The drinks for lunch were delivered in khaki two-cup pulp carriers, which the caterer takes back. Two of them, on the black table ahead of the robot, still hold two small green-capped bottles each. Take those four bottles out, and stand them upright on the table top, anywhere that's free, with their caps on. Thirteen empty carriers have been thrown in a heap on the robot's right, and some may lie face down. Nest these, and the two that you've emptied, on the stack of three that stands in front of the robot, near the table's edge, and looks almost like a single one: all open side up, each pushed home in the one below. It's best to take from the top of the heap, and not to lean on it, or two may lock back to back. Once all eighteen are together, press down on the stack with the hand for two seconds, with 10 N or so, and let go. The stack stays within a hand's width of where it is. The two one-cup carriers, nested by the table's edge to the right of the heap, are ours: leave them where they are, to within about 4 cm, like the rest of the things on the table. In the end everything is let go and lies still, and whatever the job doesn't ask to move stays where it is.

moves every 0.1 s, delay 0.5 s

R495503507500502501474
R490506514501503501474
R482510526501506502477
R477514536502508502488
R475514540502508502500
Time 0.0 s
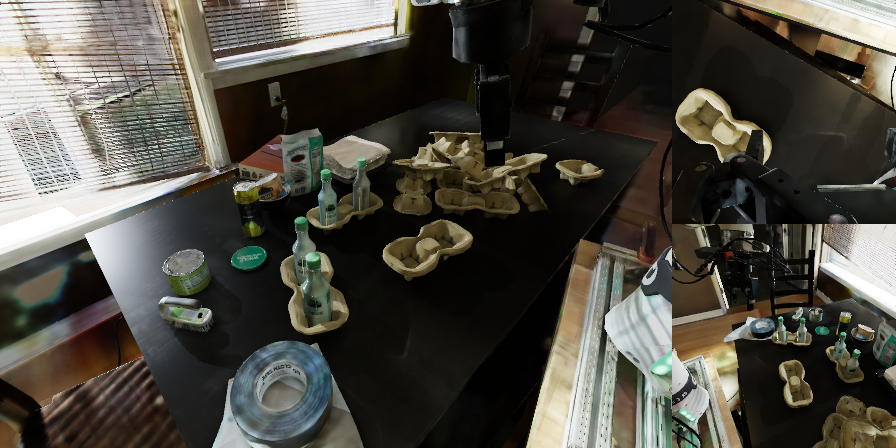C536 R545547350525597501470509405088e636451306

R472513543502509502500
R470512544502509501500
R469512546503509501500
R476508535502507500500
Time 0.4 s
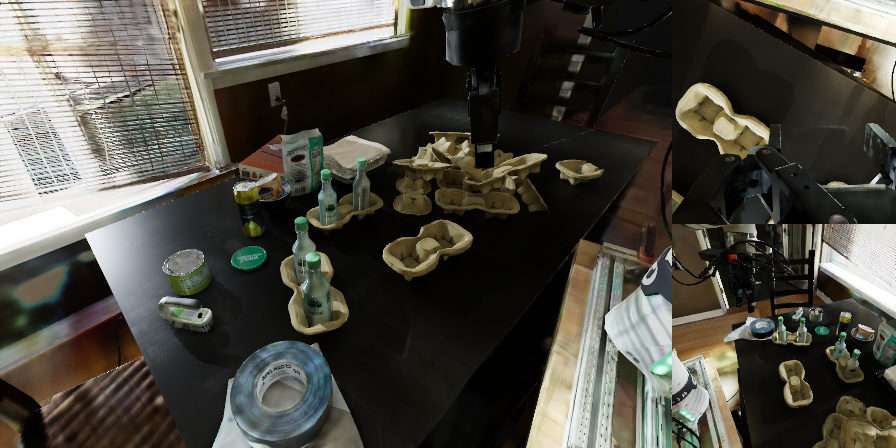C536 R542549354522598500467508406061e632450307

R476509536502507501500
R474510538502508501500
R471511543503509502500
R477508535503507501500
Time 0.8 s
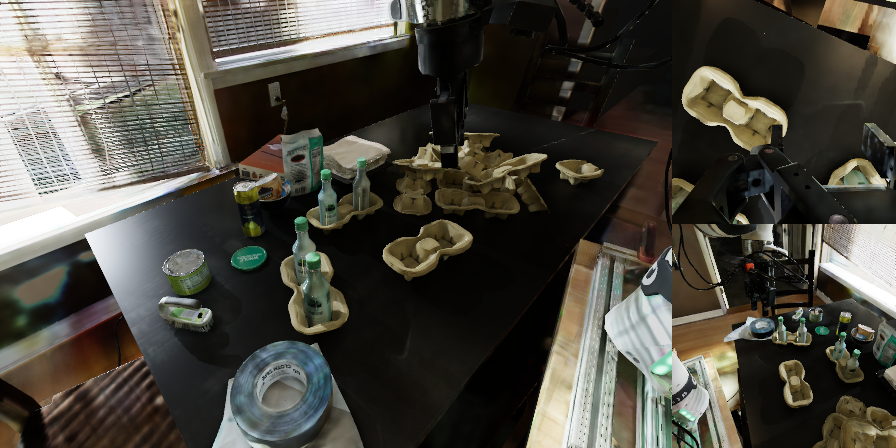C536 R535554364519598500459508409061e623447312

R477510537502507501500
R475511539503507501500
R472512544503508501500
R477509536502506501500
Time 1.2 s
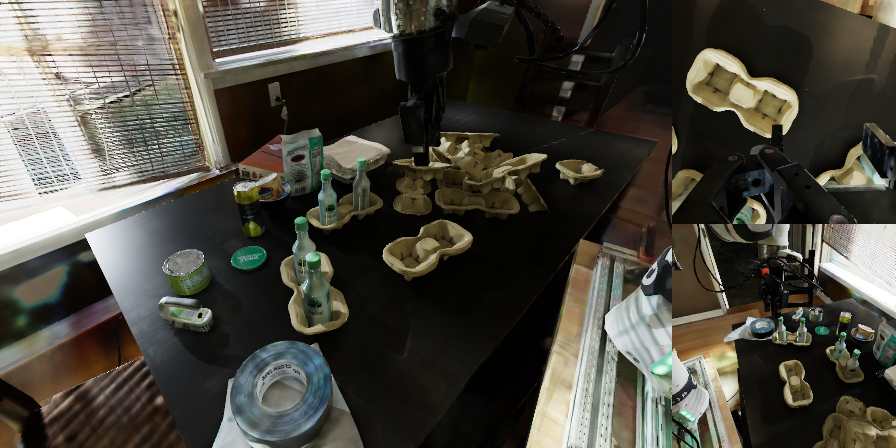C536 R529557373516599499452507412061e614446318

R476510537502507501500
R474511539502508501500
R471512544503509502500
R477509536502507501500
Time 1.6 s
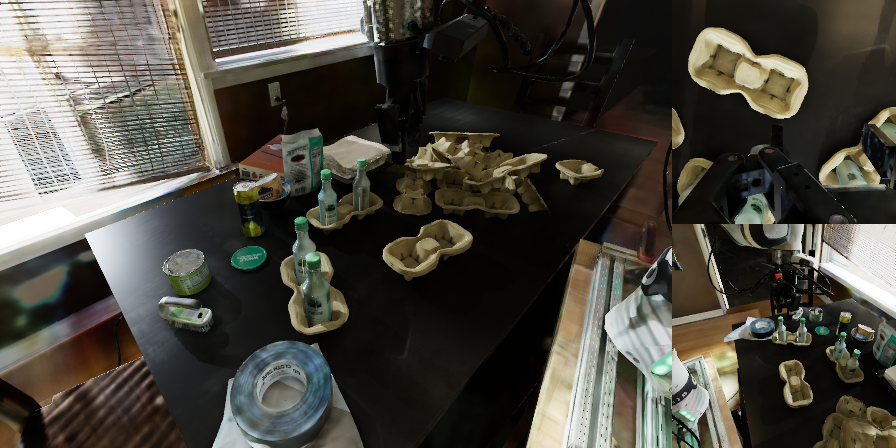C536 R524560381514599499447507415061e607445323

R477511537502507501500
R475511539502507501500
R471512544502508502500
R477509536502506501500
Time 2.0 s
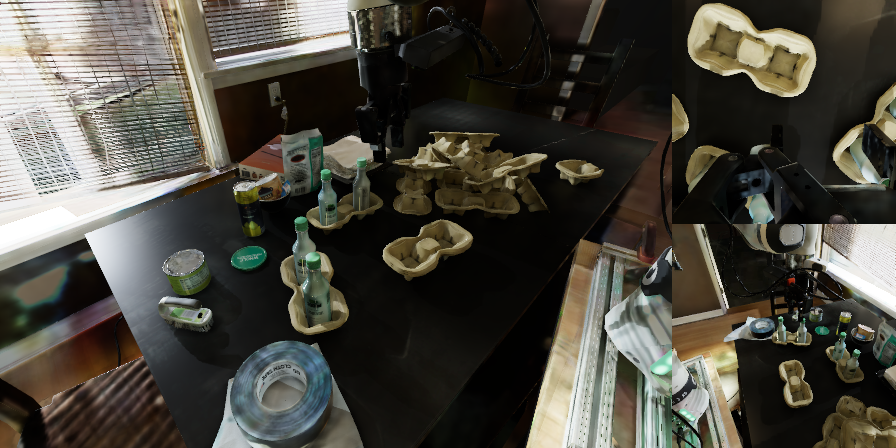C536 R517564389512599499442506419061e600447330

R476511537502507501500
R474512539502508502500
R470513543502509502500
R476510535501507502500
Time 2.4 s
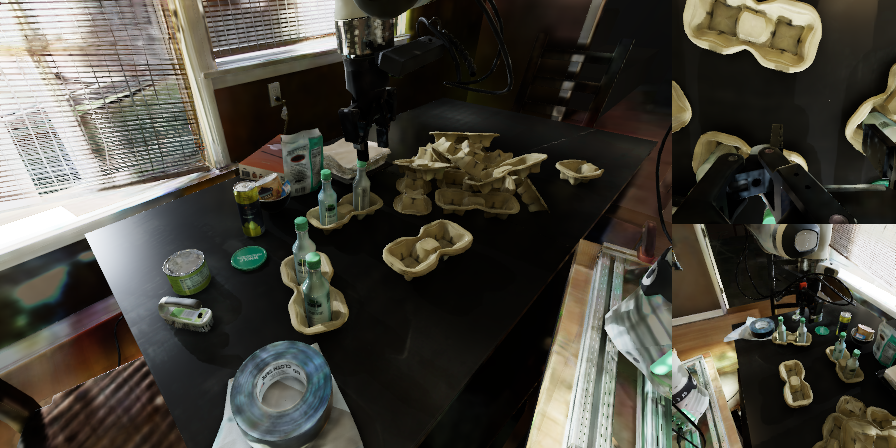C536 R511567398509600499436505423061e593449336

R475511536501507502500
R472512538501508503500
R469513542501509503500
R474510533500508503500
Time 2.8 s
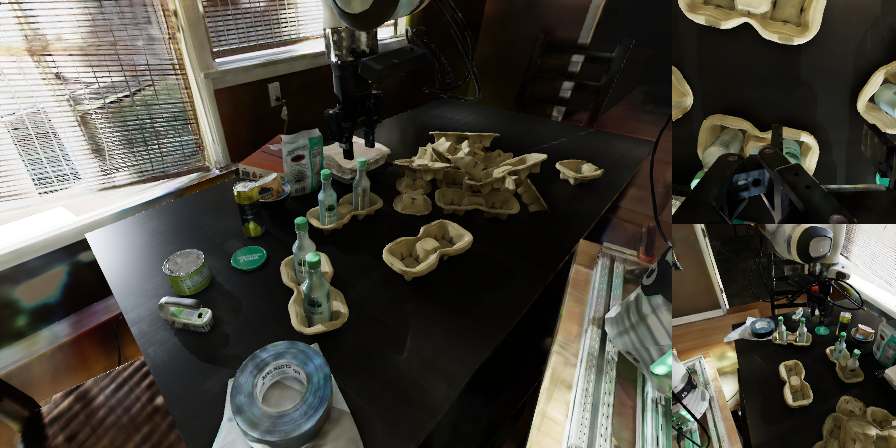C536 R505571409507600500431505428061e585453343

R475510532499508503500
R475509529499507503500
R476508529499507503500
R478507526499507503500
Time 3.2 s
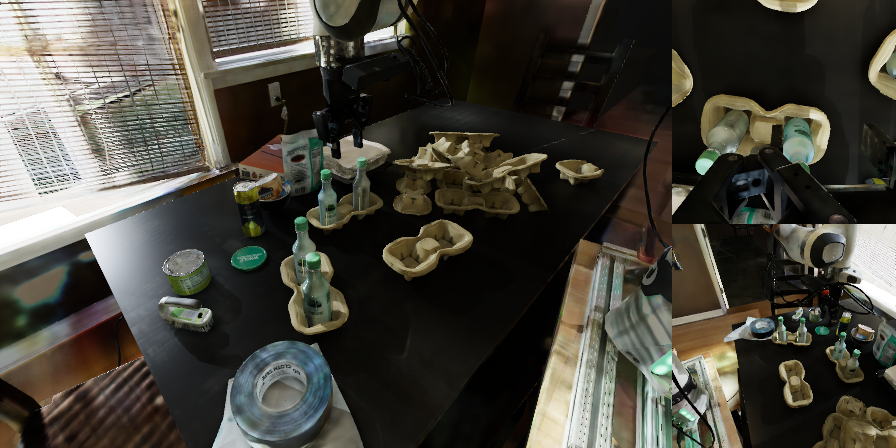C536 R499575418505600501426505432061e579457350

R481506523499506502500
R485504517499505502500
R487502514499504501500
R488501512499504501500
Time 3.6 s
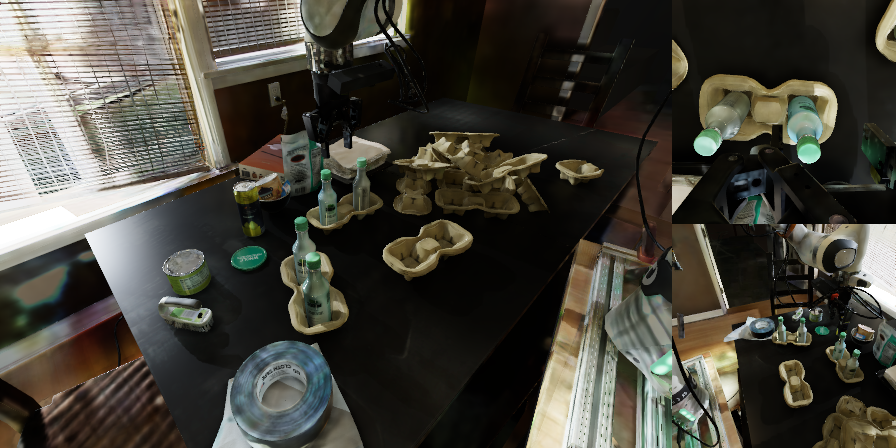C536 R493578426503600501423503437061e574462355

R489500512499504501500
R490500512499504501500
R491500512499504501500
R491501511499504501500
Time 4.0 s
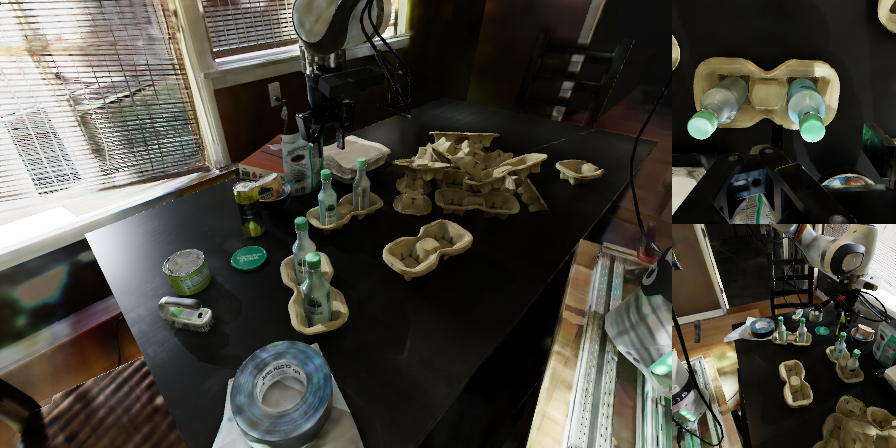C536 R490581431502600501420502440061e571466358

R493500509498503501500
R494499506498502501500
R496498504
R497497503
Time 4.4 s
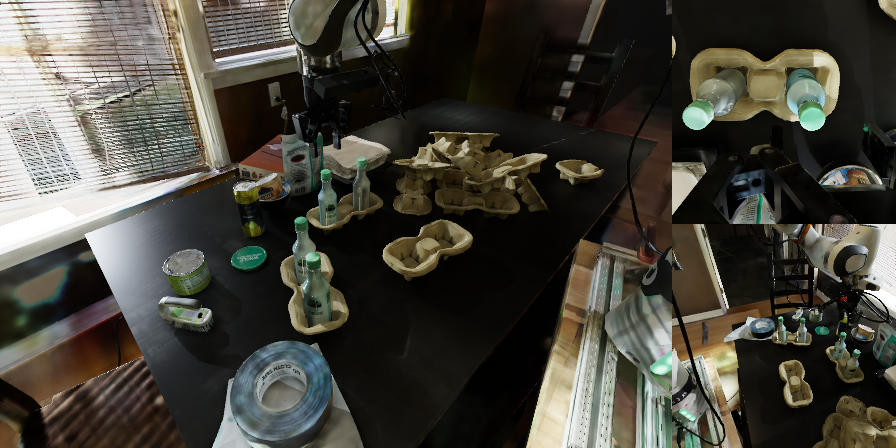C536 R488581433501600501419502441061e570468360

R497497503
R497497502
R498498502
R499499501
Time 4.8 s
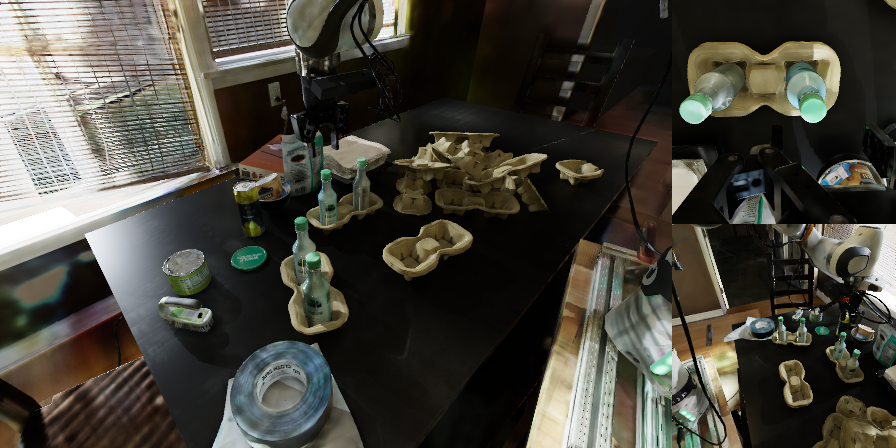C536 R487582435500600501419501442061e569469361

hold
hold
hold
hold
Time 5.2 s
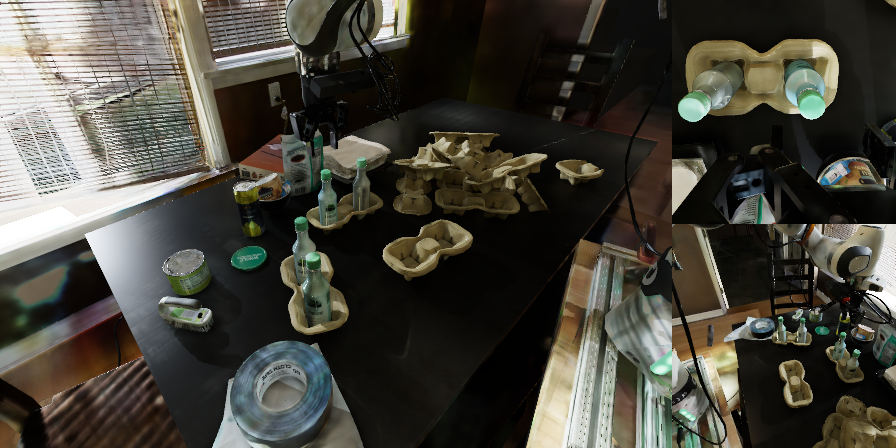C536 R486581435500600500418500443061e569469361

hold
hold
R501510498
R502521497
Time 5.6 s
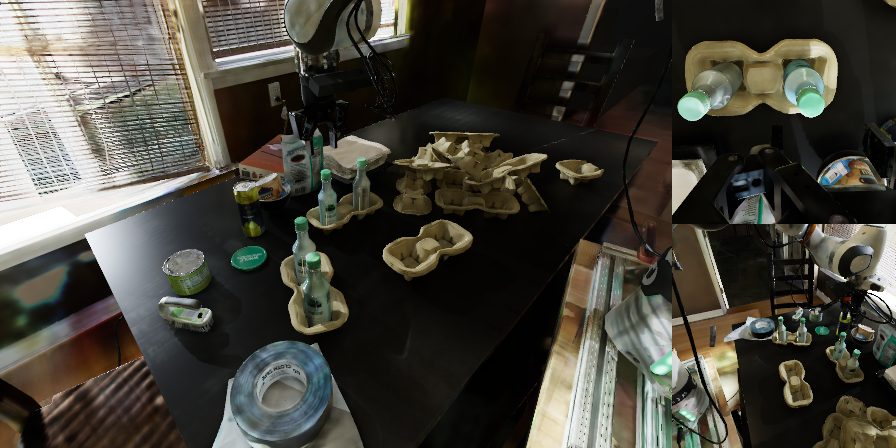C536 R486582435500600500418500443061e568470362

R503535497
R503545497
R502539498
R501537498
R500533499
R500529499
R500526499
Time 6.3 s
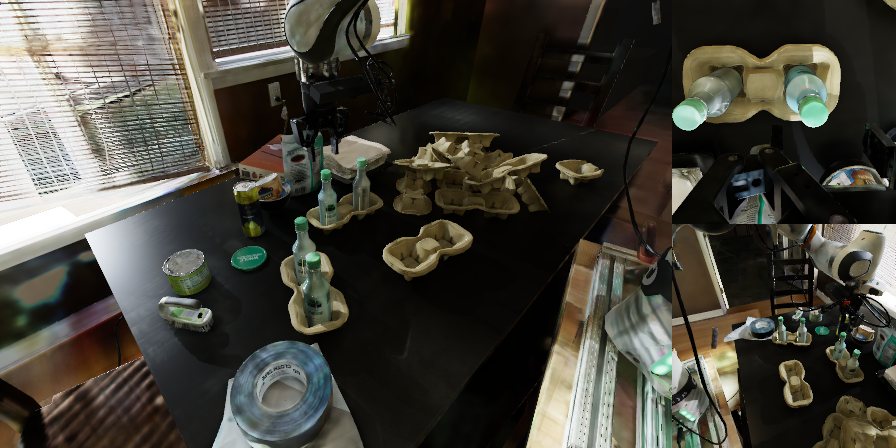C536 R487588435502600498418500443061e567472363

R500518499
R500510500
R500503500502500502460
R499500500502500502460
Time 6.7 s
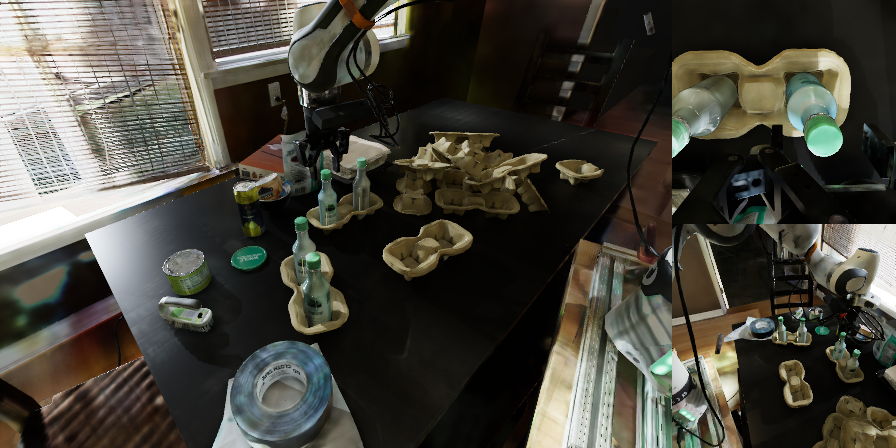C536 R487599434502600498418500443061e564476365

R499499500502500502460
R499500500502500502460
R501500499502500501463
R502500498501500501473
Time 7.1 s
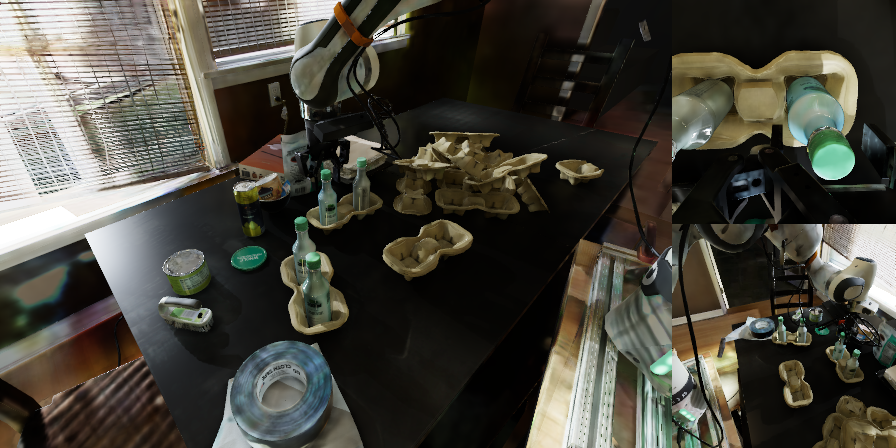C536 R487604434502600498418500443060e563479367

R502500497501500500476
R502500497501500500476
R502492498501500500476
R502483498
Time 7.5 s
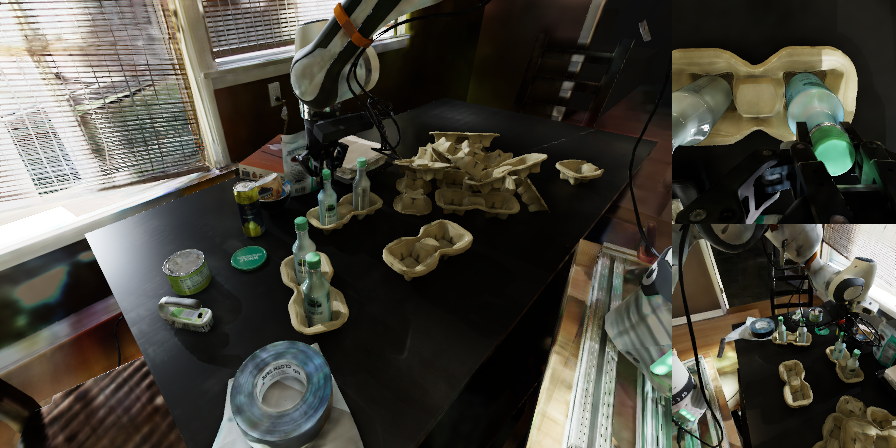C536 R486604435501600499418500443025e563478367

R501470498
R501457499
R502450499
R504448498
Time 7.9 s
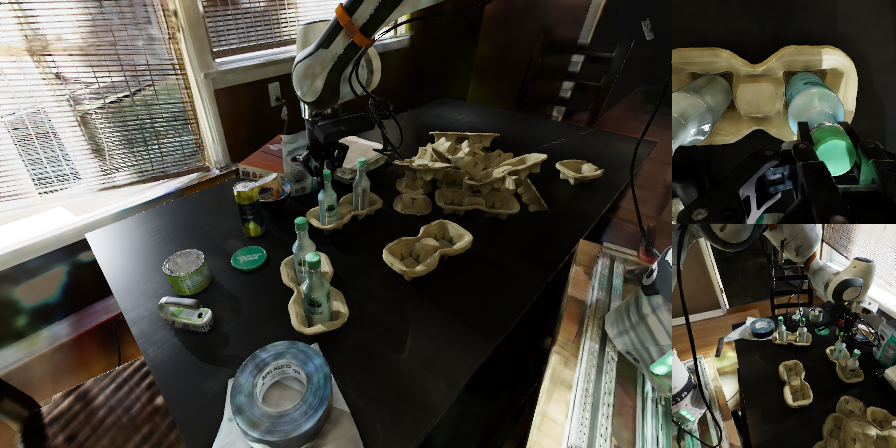C536 R487604435500600500418500443025e563478366

R505461497
R506475496498501497490
R506487496498501497490
R505493497498501497490
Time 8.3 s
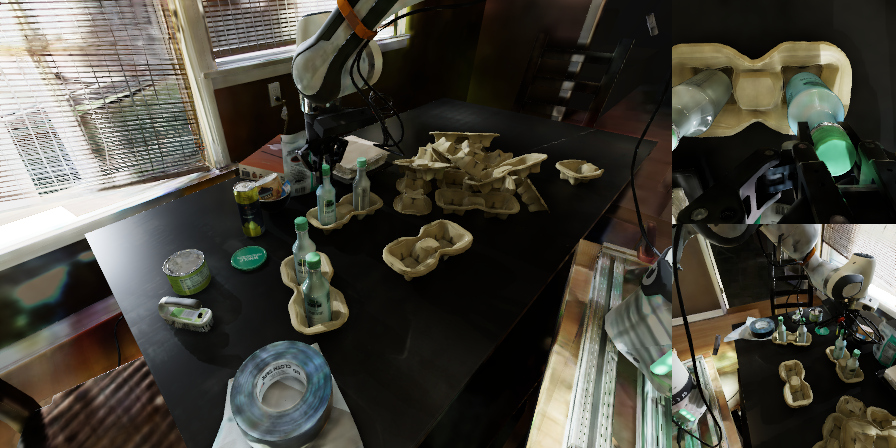C536 R486599435498600501418499443025e565475365

R504494498
R503493499
R501492500
R499492501
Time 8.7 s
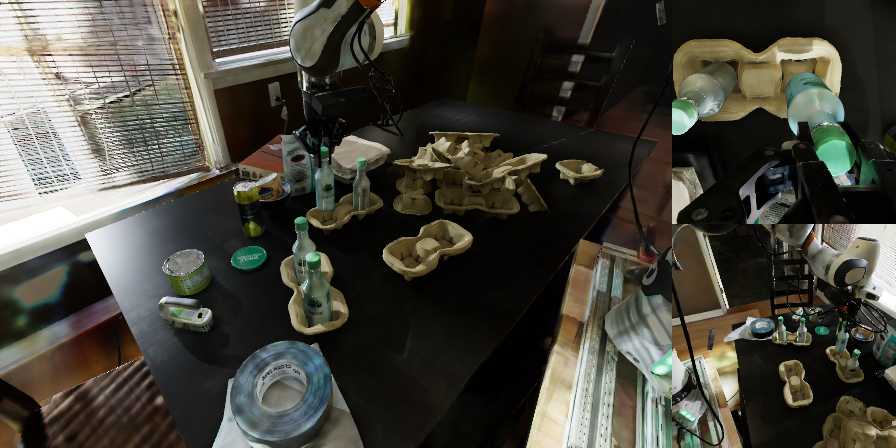C536 R486589435498600501418499443025e567471362

R498494501
R498497501
R498500501
R499502501
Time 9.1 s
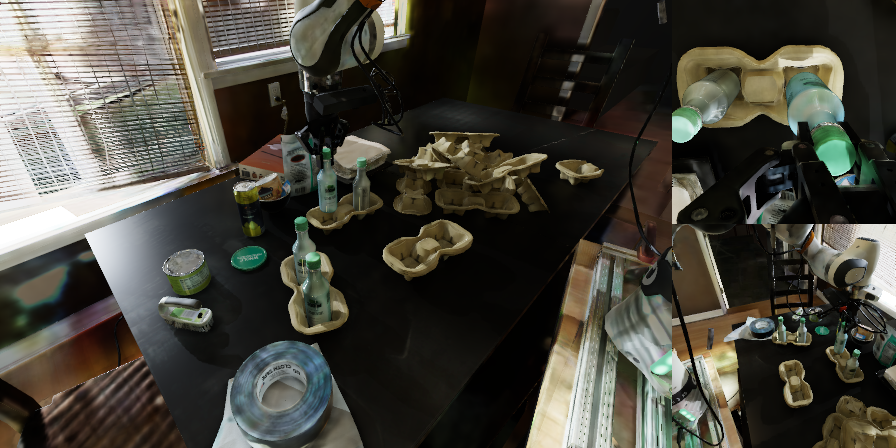C536 R487589434500600500418500443025e567471362

R499502501
R499502501
R499502501
R499502501
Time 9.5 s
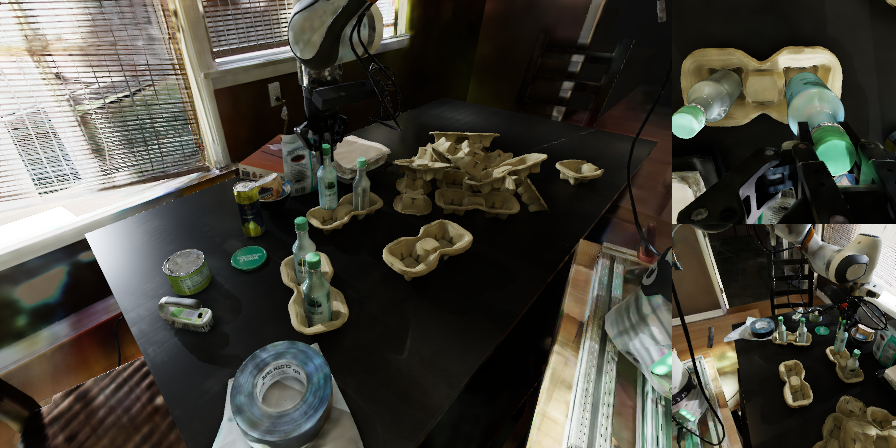C536 R487587434501600500418500443025e568471362

R499502501
R499502501
R499502501
R499502501
R499502501
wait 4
R493500494
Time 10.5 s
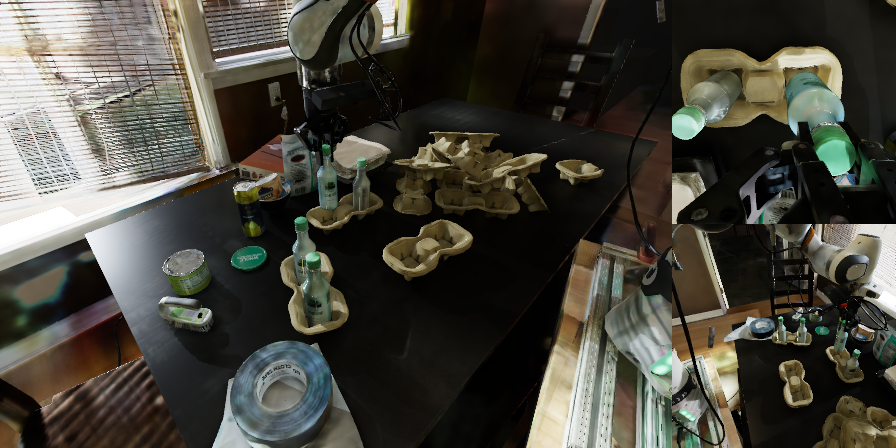C536 R487587434501600499417500444025e567471362

R486500487
R476500478
R469501470
R467501468
R466502467
R466502469
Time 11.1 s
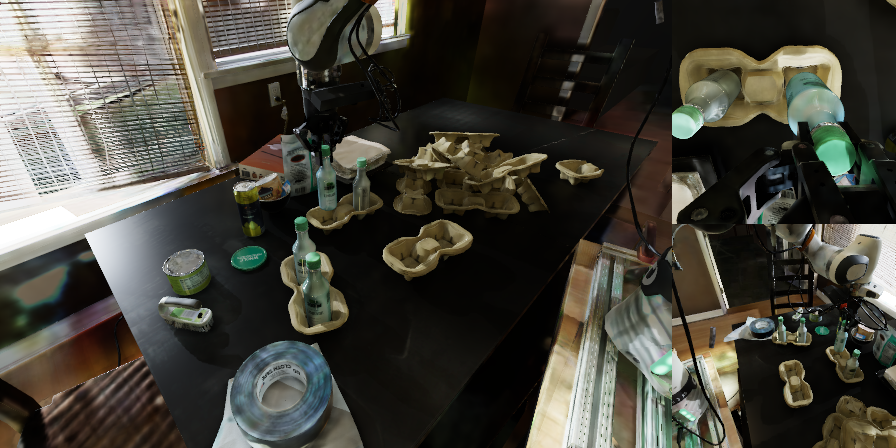C536 R486588433501600500417500444025e567471362

R467502470
R477501480
R477501479
R475501478
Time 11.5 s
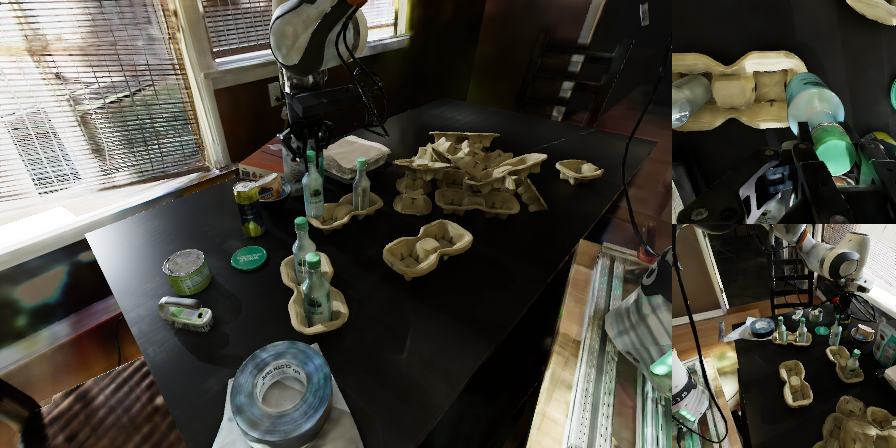C536 R476588423500600500418500443025e563472359

R470501474
R477501480
R475502478
R474502478
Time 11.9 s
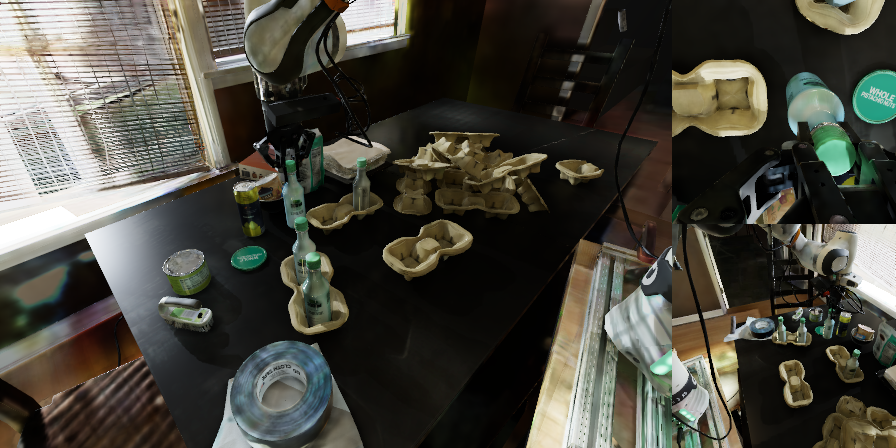C536 R467588415500600499417499443025e560474356

R470502475
R477501482
R475501480
R473501480
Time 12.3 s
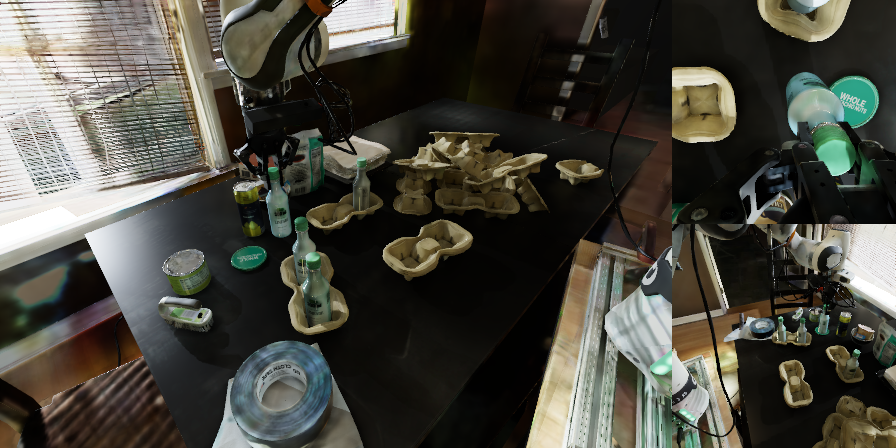C536 R458588406500600499417499444025e556476354

R469501476
R476502483
R474503481
R473503481
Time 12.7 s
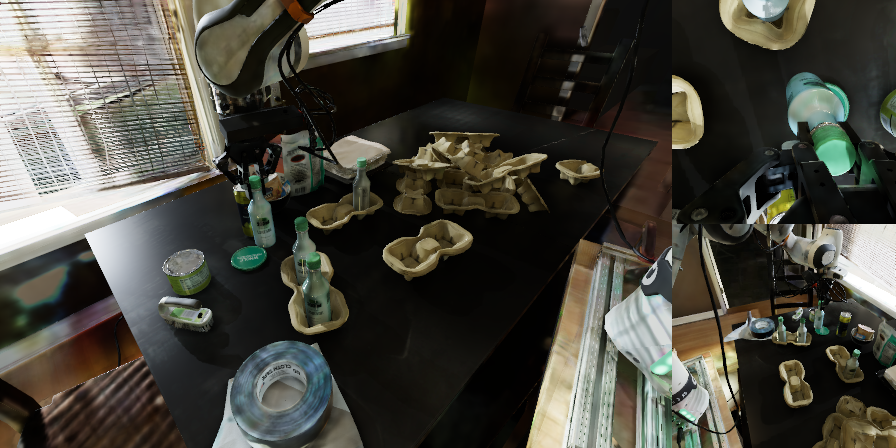C536 R450589398499600498417499444025e552480352

R468503477
R475502484
R478513487
R482522491
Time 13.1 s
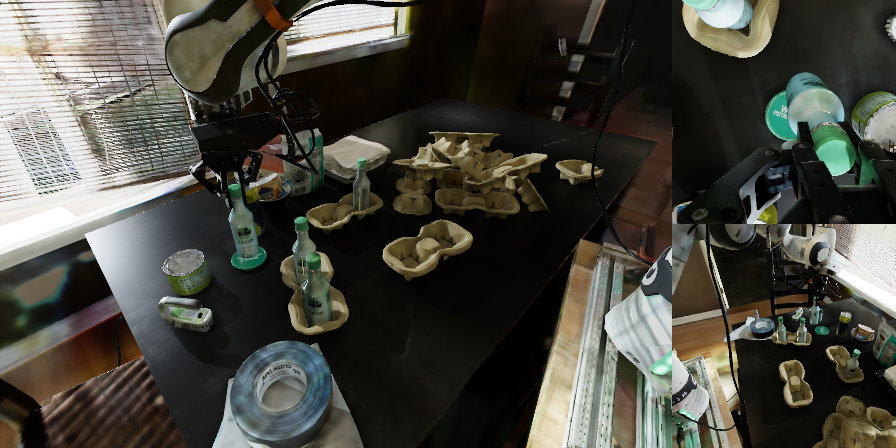C536 R442589390500600498417499444025e548484349

R486523496
R490525500
R494523503
R496520506
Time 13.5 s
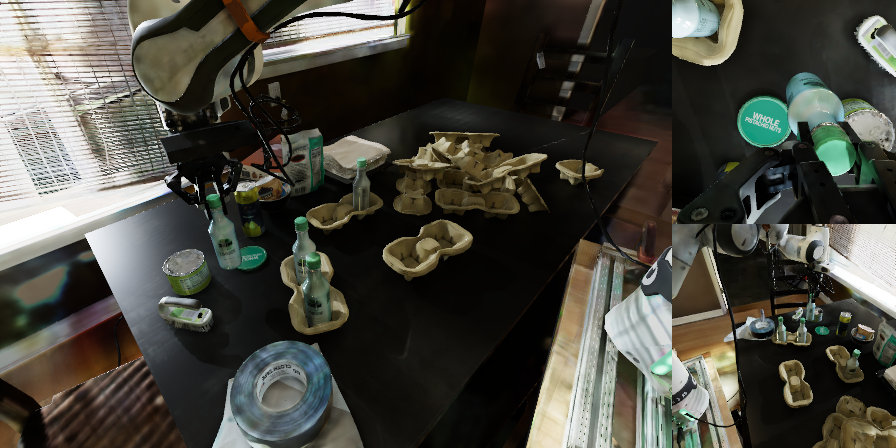C536 R434590382500600498418499443025e544489347

R497515506
R496512506
R496510506503500502490
R496509506503499502490
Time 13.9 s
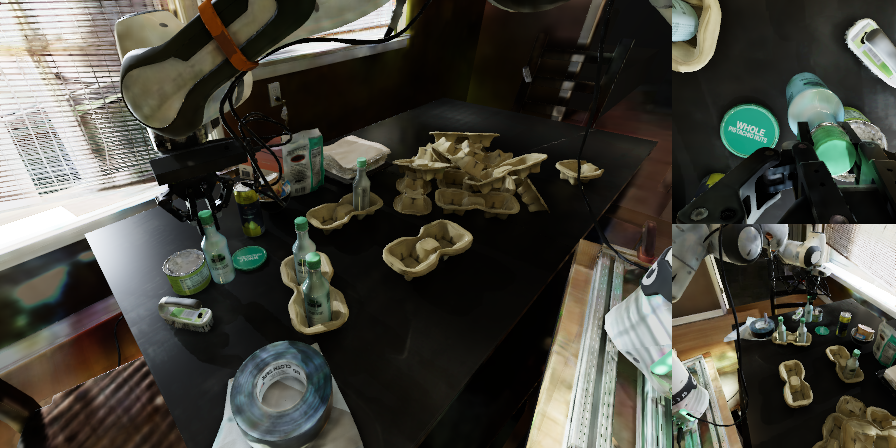C536 R432597379501600498417500444025e541494346

R497509506502499502490
R498510505
R499510505
R499508505
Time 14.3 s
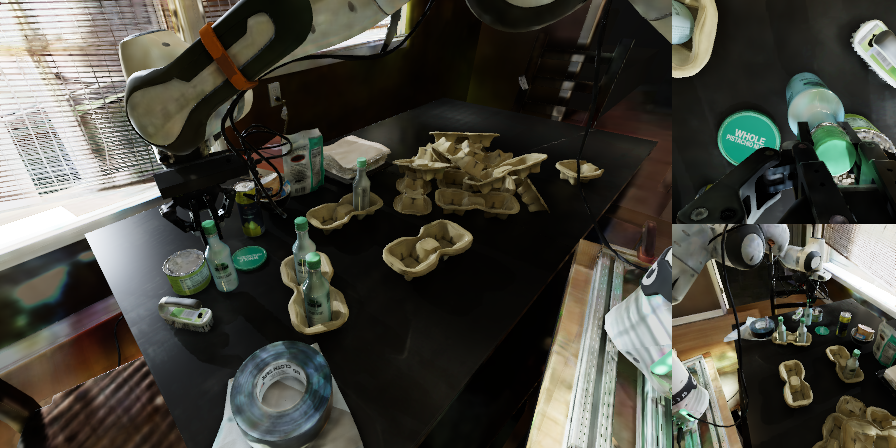C536 R432602379502600498417501444025e540497347

R498506505
R499503505
R499503505502499502537
R499503505502499502537
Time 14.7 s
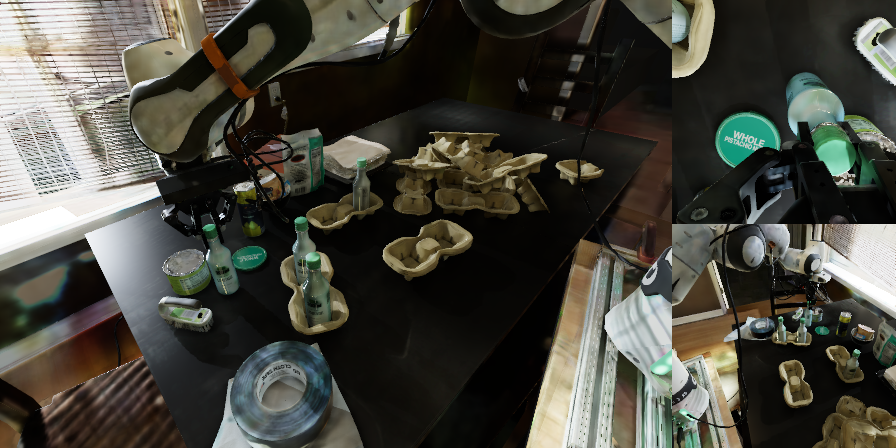C536 R432604379502600498417501444025e539498347

R499503505502499502536
R501504504501500501527
R502504502501500500518
R503503500500500500508
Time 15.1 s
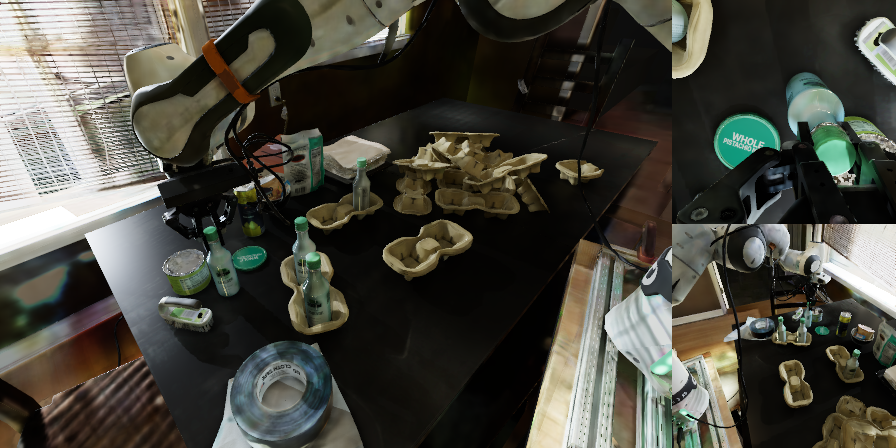C536 R432605379502600498417500444025e539499347

R502502499
R501500498
R501499499
R501498500
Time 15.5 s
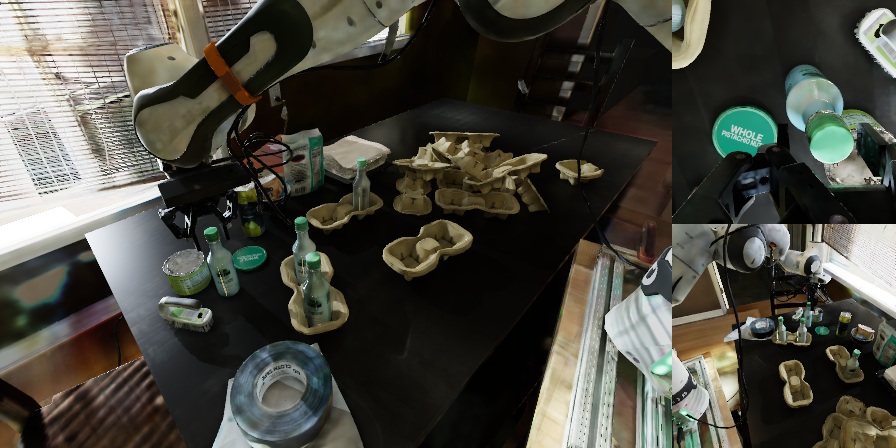C536 R431605381500600500418500443058e539499347

R501498500
R501498500
R501498500
R501498500
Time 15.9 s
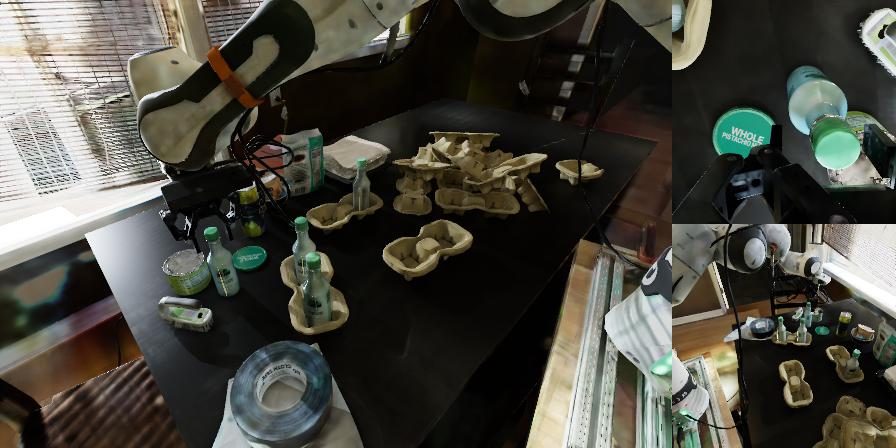C536 R431606381500600500418500443062e539499348

R501498500
R501498500
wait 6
R501491500
R500481500
R501460500
R502444500
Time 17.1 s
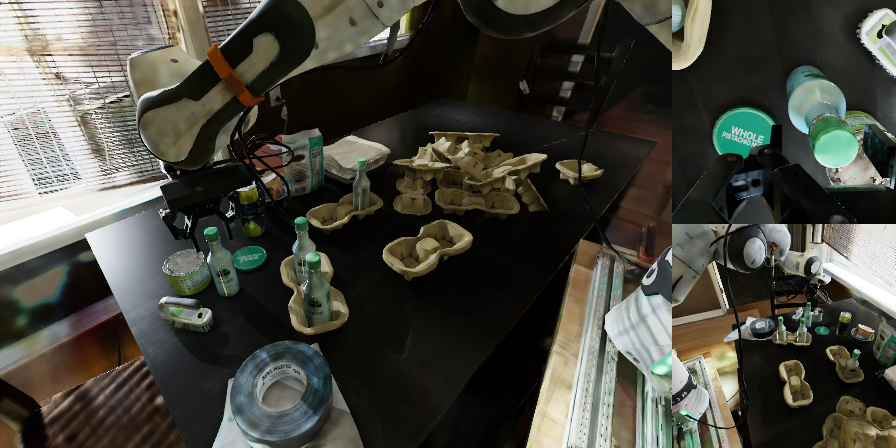C536 R431606381500600500418500443062e539498348

R517441510
R531445520
R541465528
R547483531499499497500
R548496530498498497500
